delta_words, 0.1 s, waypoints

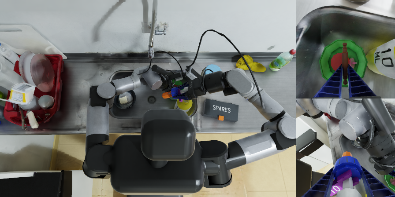R 133 885 341, -85 52 -1, 26 43 87, 56. L 163 1118 464, 58 80 14, 26 -2 -97, 13. Camera 1218, 0 94 33, 100 0 0

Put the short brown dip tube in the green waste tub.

R right 0 tipaway 0 close 41 L right 3 away 7 tipaway 1 ccw 1 tipleft 1 close 13
